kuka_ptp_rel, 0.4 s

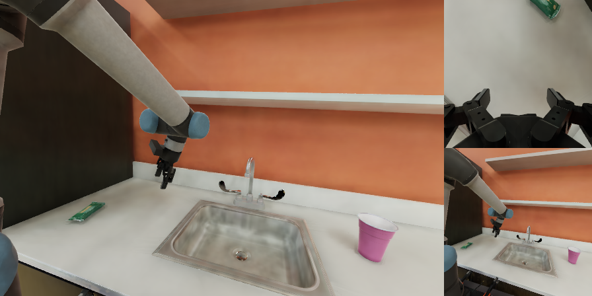R joints -195 -80 113 -115 -70 -158, 510 85 245, -3 36 -93, 63 73 26, 85. Camera -62 -324 508, 95 25 -16, 27 -96 6

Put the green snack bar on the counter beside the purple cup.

PTP_REL {A1 20.86, A2 2.12, A3 2.17, A4 -8.40, A5 -10.15, A6 -9.63}
GRIP(84.6)
